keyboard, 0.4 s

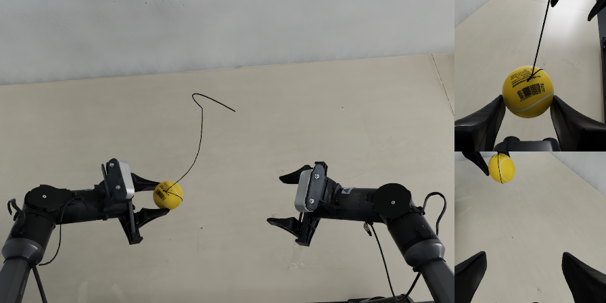R 95 740 240, -77 59 25, 32 2 95, 87. L -154 748 246, 76 59 27, 36 -3 -93, 54. Camera 966, -1 90 43, 100 2 0

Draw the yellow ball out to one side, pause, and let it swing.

L> x11
